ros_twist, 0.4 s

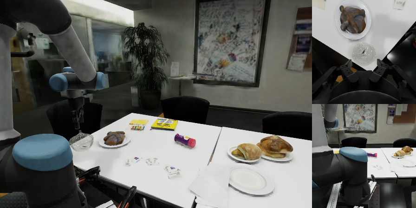R 336 401 144, -1 0 -100, -72 -69 1, 85. Camera -164 -453 512, 79 55 -28, 57 -82 -2

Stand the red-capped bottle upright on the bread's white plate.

twist: {linear: {x: 0.001, y: -0.002, z: 0.000}, angular: {x: 0.00, y: 0.00, z: 0.00}}
gripper: {position: 0.085}
